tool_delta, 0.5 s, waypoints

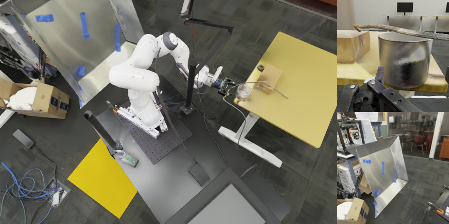R 465 1321 855, 88 0 -47, -47 -1 -88, 87. Camera 1280, -1 89 46, 100 1 0

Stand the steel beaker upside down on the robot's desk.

R493491548502500501500
